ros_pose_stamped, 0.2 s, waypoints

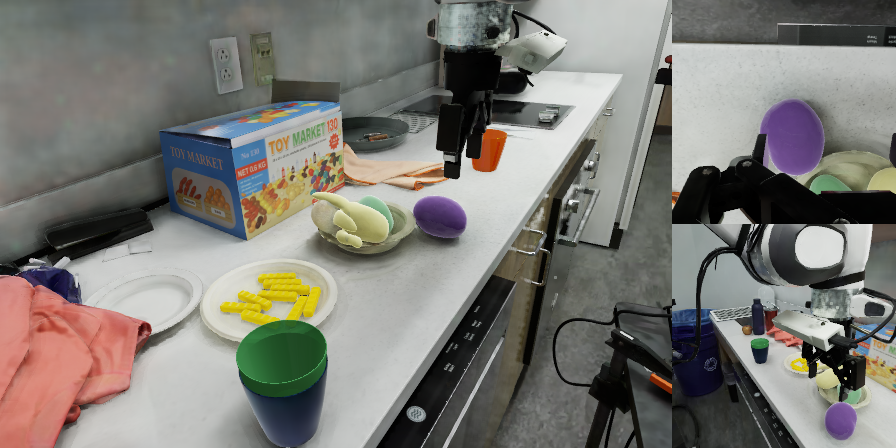R 456 -175 131, -1 -1 -100, 18 98 -1, 88. Camera 377 459 361, 37 -81 -45, -92 -39 -4
pose: {position: {x: 0.4557, y: -0.1749, z: 0.1306}, orientation: {x: -0.092, y: -0.996, z: 0.007, w: 0.003}}
gripper: {position: 0.0879}

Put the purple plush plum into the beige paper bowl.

pose: {position: {x: 0.4736, y: -0.1916, z: 0.1236}, orientation: {x: -0.087, y: -0.996, z: 0.000, w: 0.000}}
